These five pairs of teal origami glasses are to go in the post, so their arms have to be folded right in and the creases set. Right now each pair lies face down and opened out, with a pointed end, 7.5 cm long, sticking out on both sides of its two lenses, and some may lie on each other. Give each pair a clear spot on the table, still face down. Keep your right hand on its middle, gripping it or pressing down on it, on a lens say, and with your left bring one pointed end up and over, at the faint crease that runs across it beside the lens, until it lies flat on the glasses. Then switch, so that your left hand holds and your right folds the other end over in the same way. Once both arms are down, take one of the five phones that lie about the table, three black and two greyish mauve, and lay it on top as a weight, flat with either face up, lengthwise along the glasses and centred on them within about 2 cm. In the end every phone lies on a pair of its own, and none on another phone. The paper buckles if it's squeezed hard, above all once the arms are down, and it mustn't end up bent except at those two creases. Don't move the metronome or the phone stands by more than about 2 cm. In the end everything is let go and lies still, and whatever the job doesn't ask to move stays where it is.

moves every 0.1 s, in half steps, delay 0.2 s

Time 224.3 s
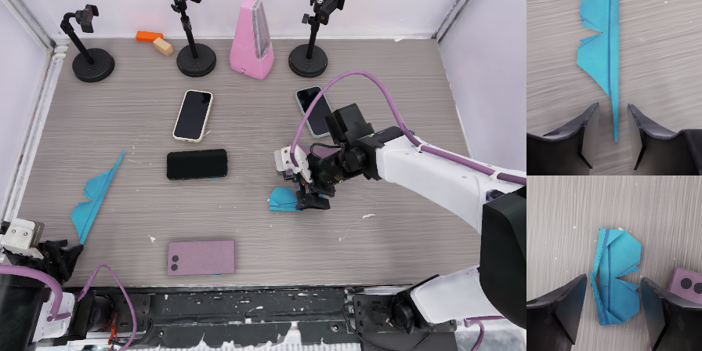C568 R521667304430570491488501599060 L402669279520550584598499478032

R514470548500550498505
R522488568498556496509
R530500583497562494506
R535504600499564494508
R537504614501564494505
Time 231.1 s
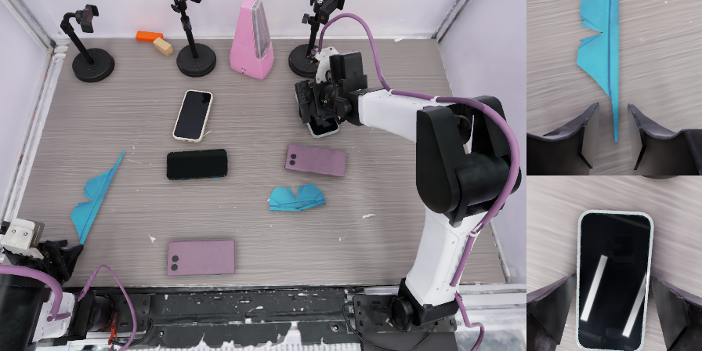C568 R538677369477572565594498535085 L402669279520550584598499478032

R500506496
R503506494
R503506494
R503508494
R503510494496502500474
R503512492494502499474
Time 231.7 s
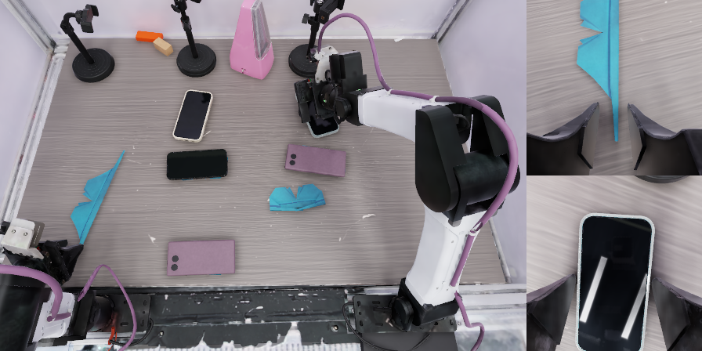C568 R538677369476572565593498536085 L402669279520550584598499478032

R503512492494502497481
R505512490494502497485
R503478494502502500485
R502442500508502503485
R501426494508494503490
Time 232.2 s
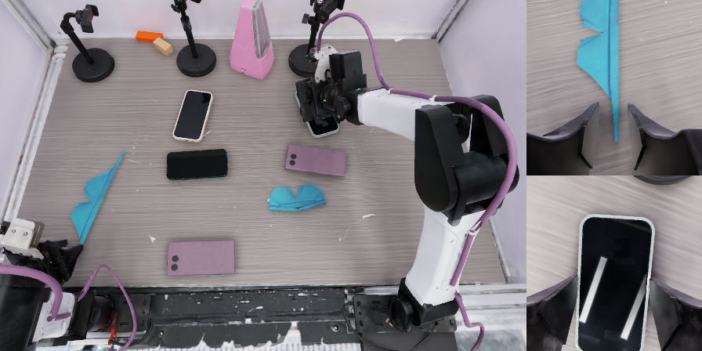C568 R537677369476572565593498536076 L402669279520550584598499478032

R497408488508484503490
R493404473508470503490
R487400469512458503490
R480400458518452506490
R481406448520448506490
R481420430520448506490
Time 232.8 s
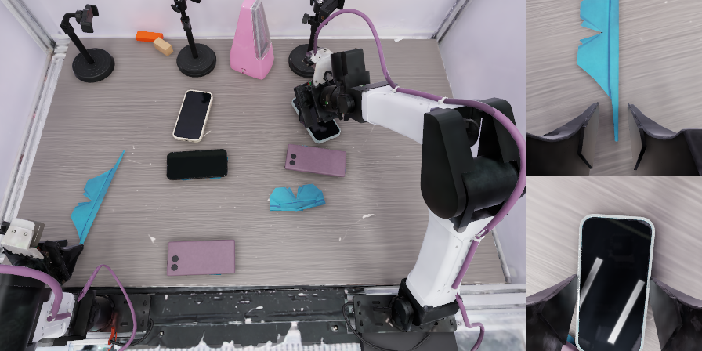C568 R535673362465576555586502552076 L402669279520550584598499478032

R477428423520446506490
R481434446520460506490
R477436446520460506490
R475438443522460506490
R477442444520464506490
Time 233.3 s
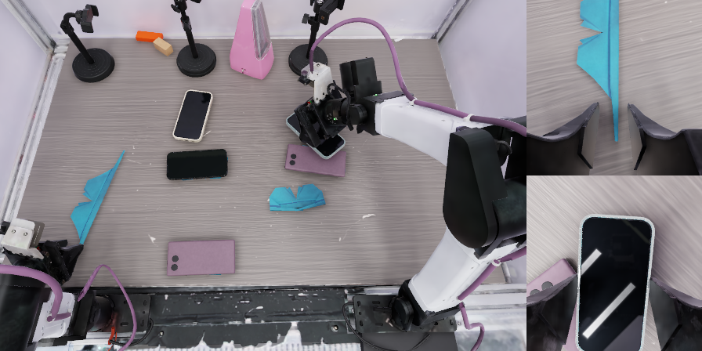C568 R533670347451576543569504572076 L402669279520550584598499478032

R472442431519460508490
R465442428519458508490
R464448432519460508490
R465450424517458508490
R465452422517456510490
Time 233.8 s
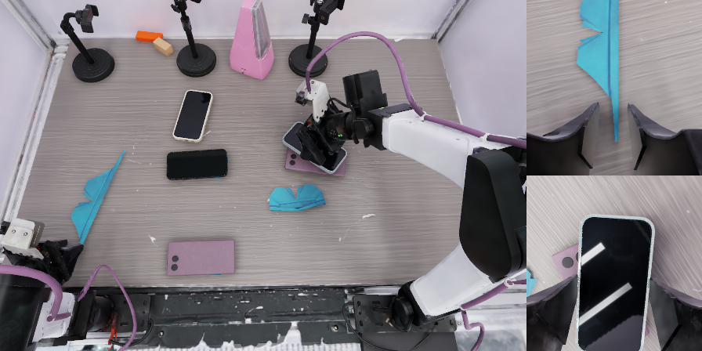C568 R530668333443575532553504585076 L402669279520550584598499478032

R470456431515460509490
R469460425513456509490
R467464423513454509490
R472466433513460507490
R474470431511458509490
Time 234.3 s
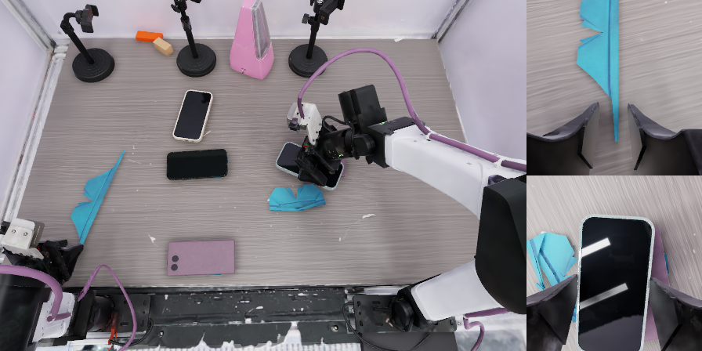C568 R527667320436574519532504595076 L402669279520550584598499478032

R476470439511460509490
R479474446511462509490
R479478446511460509490
R482478452511462511490
R484478458509464511490
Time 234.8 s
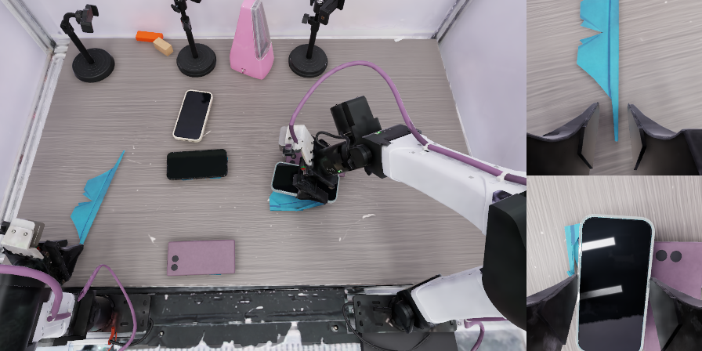C568 R524667310433574505512504599076 L402669279520550584598499478032

R485478464509468511490
R487484471507474509490
R486488479507478509490
R486492483507482509490
R485498485505484511490
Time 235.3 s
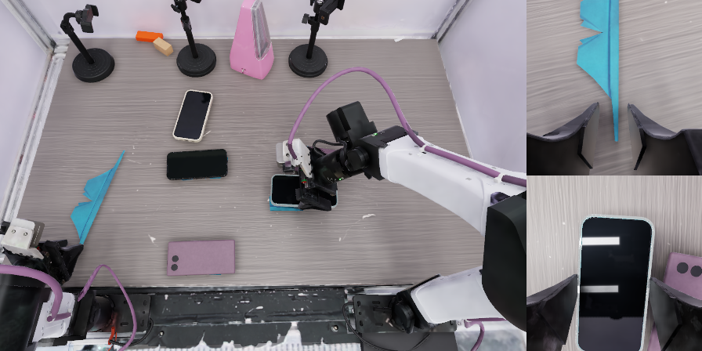C568 R523667305433574496497502600076 L402669279520550584598499478032

R487498487503486510490
R487494487503490508490
R489488489503492508490
R489484489503494508490
R489484489503494508490
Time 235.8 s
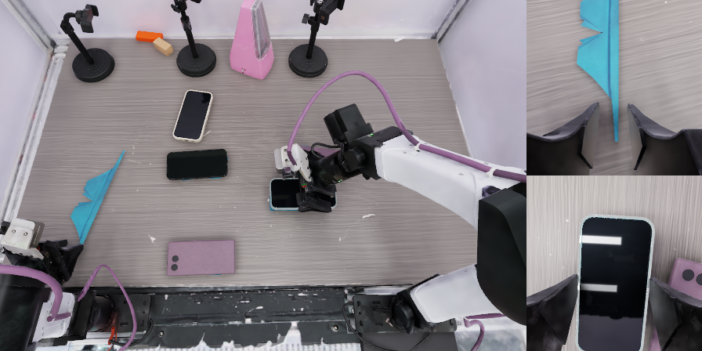C568 R523669305433574493492502600076 L402669279520550584598499478032

R489484489503494508490
R489486491503494508490
R493486493503496506490
R494486499505498507490
R498486502506500505490
